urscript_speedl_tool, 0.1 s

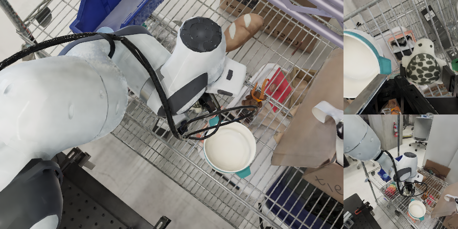R 67 984 323, 6 100 1, -46 2 89, 52. Camera 1075, 0 96 28, 100 0 0

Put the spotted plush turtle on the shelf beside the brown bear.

speedl(in_tool([-0.117, 0.030, 0.005, 0.06, -0.03, 1.26]), a=5)
rq_move(221)
